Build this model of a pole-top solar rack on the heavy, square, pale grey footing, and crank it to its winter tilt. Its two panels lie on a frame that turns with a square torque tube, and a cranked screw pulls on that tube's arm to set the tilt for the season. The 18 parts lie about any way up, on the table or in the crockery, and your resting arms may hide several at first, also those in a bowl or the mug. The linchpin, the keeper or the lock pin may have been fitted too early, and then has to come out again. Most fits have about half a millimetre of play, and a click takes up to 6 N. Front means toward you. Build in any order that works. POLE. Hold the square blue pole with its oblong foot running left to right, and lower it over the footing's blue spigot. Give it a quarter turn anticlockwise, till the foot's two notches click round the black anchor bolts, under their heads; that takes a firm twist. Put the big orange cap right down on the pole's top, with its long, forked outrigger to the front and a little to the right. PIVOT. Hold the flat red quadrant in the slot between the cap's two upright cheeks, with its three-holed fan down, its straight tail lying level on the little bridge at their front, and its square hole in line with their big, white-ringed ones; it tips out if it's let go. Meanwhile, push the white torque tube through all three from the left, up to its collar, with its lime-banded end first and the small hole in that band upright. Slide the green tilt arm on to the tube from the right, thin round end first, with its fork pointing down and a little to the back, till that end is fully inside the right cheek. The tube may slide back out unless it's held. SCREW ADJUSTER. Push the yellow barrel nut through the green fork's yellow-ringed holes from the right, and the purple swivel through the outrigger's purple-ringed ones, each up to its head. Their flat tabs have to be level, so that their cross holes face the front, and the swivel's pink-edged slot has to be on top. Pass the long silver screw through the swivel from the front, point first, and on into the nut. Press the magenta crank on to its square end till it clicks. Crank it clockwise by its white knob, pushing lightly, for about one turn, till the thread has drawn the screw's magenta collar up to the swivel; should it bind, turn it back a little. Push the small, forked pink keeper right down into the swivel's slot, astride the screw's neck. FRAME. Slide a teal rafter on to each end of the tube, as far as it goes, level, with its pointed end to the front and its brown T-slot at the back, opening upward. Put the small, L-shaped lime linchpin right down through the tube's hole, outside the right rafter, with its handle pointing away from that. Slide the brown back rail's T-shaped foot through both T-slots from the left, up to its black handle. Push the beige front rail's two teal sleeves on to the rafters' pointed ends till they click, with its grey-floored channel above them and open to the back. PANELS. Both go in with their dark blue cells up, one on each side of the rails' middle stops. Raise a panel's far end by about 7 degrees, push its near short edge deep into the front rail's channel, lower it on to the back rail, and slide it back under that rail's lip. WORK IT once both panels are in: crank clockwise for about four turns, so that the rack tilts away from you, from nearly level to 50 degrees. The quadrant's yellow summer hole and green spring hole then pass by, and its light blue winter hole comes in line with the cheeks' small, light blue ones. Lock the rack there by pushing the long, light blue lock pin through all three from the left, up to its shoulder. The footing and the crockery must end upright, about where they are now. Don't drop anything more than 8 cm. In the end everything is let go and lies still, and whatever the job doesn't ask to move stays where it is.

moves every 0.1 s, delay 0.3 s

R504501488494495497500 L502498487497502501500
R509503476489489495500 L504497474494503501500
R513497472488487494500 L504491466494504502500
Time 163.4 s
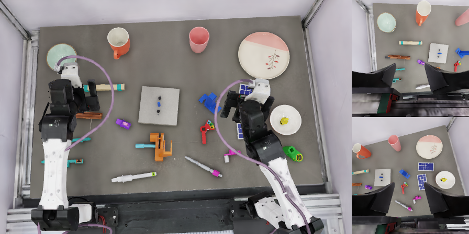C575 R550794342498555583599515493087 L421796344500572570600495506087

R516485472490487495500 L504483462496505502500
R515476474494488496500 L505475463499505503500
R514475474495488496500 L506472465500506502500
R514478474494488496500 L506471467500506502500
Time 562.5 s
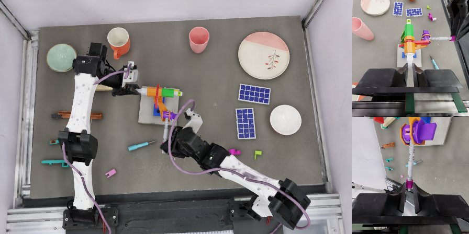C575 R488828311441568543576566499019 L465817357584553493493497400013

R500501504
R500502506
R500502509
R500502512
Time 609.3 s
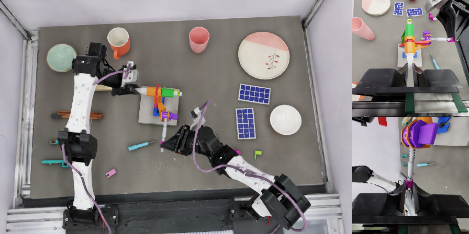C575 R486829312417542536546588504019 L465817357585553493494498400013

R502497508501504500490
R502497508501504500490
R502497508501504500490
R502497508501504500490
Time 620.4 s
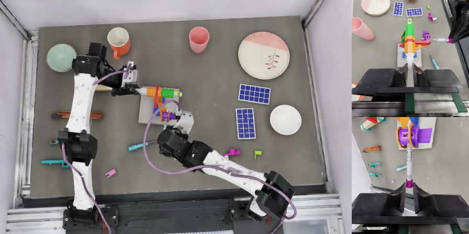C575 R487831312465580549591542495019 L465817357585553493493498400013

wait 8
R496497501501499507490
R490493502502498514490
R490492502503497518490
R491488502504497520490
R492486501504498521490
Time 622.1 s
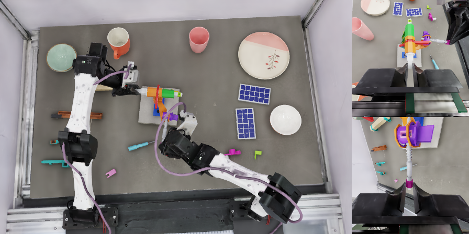C575 R486833312452573549583556497019 L465817357584553493493497400013

R493481500503498521490
R493481500503498521490
R493481500503499521490
R494481499503499521490
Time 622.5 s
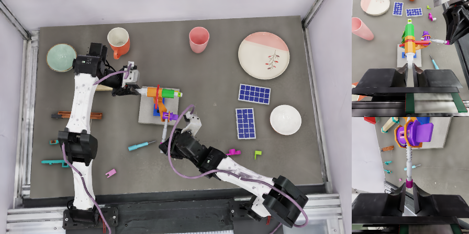C575 R486833312439563549572569500019 L465817357584553493493497400013

R494481499503499521490
R494480499503499520490
R495480499503499520490
R495480498502498519490
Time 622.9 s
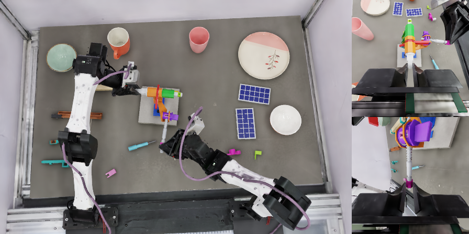C575 R486833312430552549561579503018 L465817357584553493493497400013

R495480498502498519490
R494481498502498519490
R494482498503498518490
R494482498504498518490
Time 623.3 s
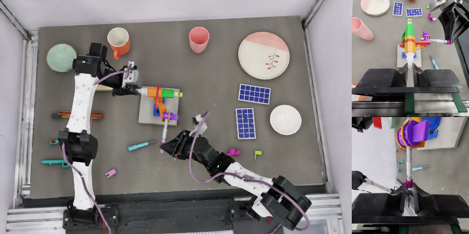C575 R486832312424543550551586503018 L465817357584553493493497400013

R494482497504498517490
R495485497503498514490
R496488497502498511490
R497490496501498508490
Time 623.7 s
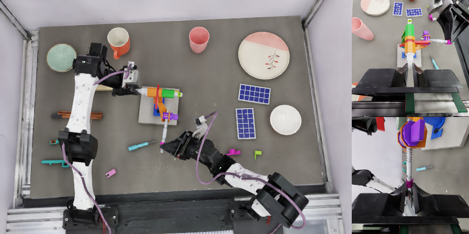C575 R486832312419531550538592504018 L465817357584553493493497400013

R498494496500498507490
R498494496500498506490
R498494496500498505490
R497494496499498504490
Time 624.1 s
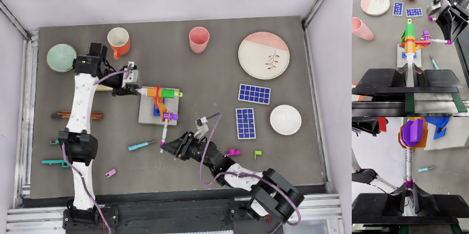C575 R486832312417526550533594505018 L465817357584553493493497400013

R497494496499498503490
R497495496499498502490
R497495496
R497495496
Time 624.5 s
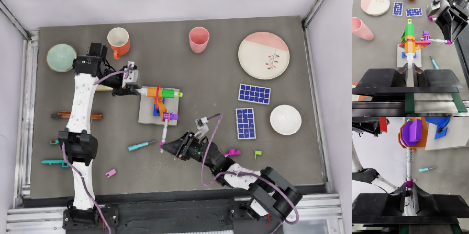C575 R486832312417524550531595505018 L465817357584553493493497400013

R498495496
R498496496
R498496496
R498496497
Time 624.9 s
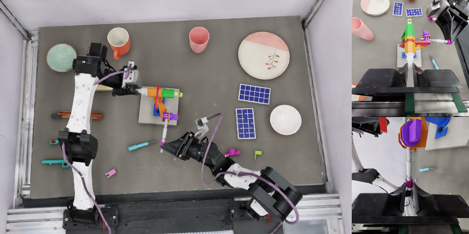C575 R486832312417524550530595504018 L465817357584553493493497400013

R498496497
R498497497
R498497497
R498497497
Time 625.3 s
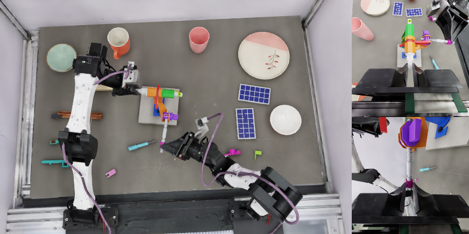C575 R486831312417524550530595504018 L465817357584553493493497400013

R498497498
R498498498
R498498498
R498498498
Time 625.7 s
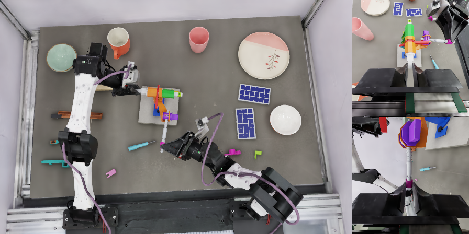C575 R486831312417525550530595503018 L465817357584553493493497400013

R498498499
R499498500
R499498500
R499498500
R498498499
R499498500
R499498500
R499498500
R499498499
R499498500
R500498502
R500498502
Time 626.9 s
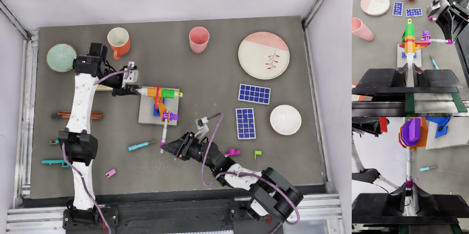C575 R486831312416525549530595503018 L465817357584553493493498400013

R500501500
R500503499499500499490
R501504499
R502505499
R502505499
R502505499
R502505499
R502505499
R501505498
R502505499
R502505499
R502505499
R501505499
R501505499
R501504500
R501504499
R501504499
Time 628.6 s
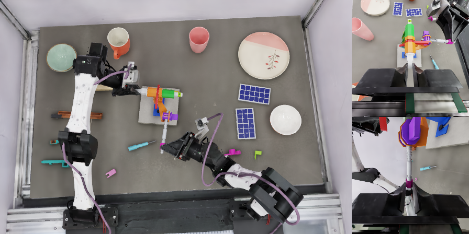C575 R486831311416524549530595504018 L465817357584553493493498400013

R501504499
R501504500
R501504499
R501504499
R501504499
R501504500
R501503500
R501503500
R501503499498499498490
R500503498497498498490
R500501497497497499490
R500500497497496499490
R500500497496496499490
R499499497496496499490
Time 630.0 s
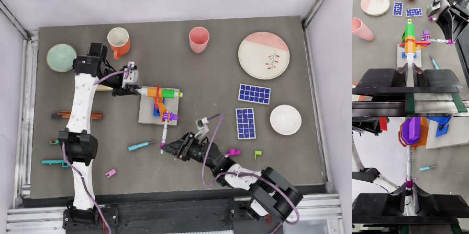C575 R486831311416524548530595504018 L465817357584553493493498400013

R498498497496496499490
R498497497496496499490
R498496498497496499490
R498495499497496500490
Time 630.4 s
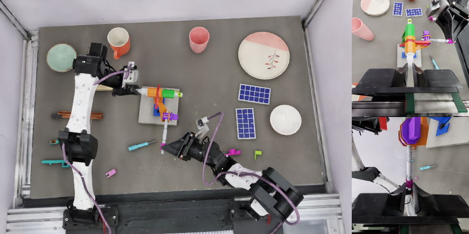C575 R487831311415524547529596504018 L465817357584553493493498400013

R497495499497497500490
R497495499498497500490
R497496499498498500490
R497496499498498500490
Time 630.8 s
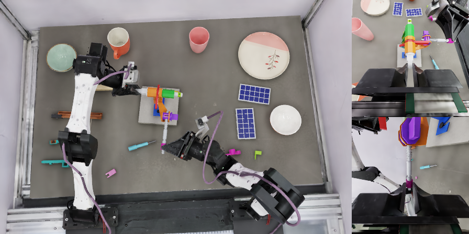C575 R487831311414525545529596503018 L465817357584553493493498400013

R497496499
R497496499
R497496499
R498496499
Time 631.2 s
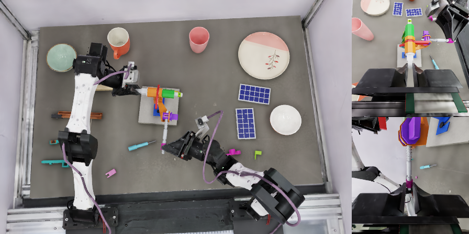C575 R487831311414525545530595503018 L465817357584553493493498400013

R498497499
R498497499
R499497499
R499497500
